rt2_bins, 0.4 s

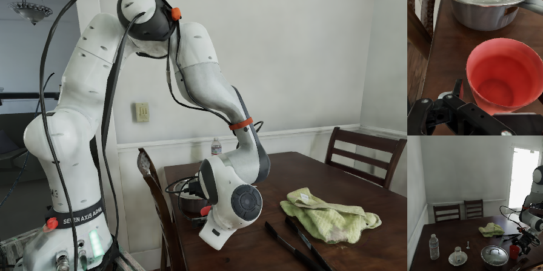R 343 -162 49, 39 67 -63, 87 -50 0, 88. Camera -137 -623 498, 68 70 -22, 71 -71 -3

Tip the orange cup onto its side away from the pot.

0 128 128 128 127 128 128 126
